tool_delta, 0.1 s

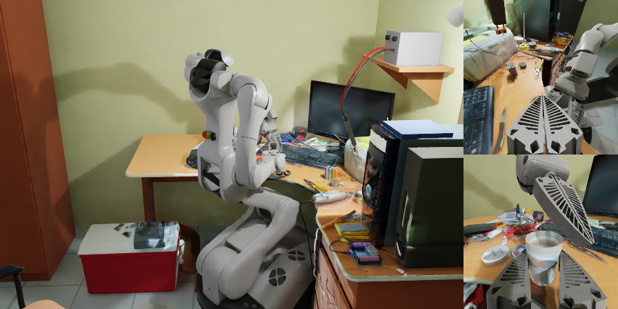R 195 796 2074, -4 34 94, 100 0 4, 77. L 247 726 2042, 39 70 -60, -83 -1 -56, 0. Base. Camera 848, 0 34 94, 100 0 0

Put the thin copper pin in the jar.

R500500500500500500460 L488512480 B500500500
